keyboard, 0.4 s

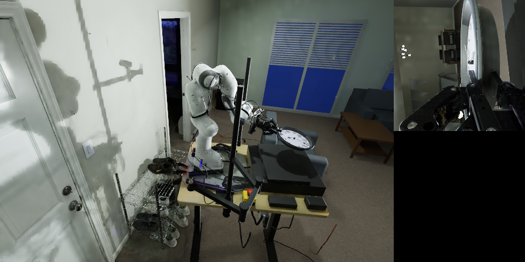R 566 690 1193, 84 24 -48, -21 97 12, 21. Camera 1012, 0 50 87, 100 -1 0

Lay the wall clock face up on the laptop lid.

> a5 f22 s7 i1 e2 j1 x21
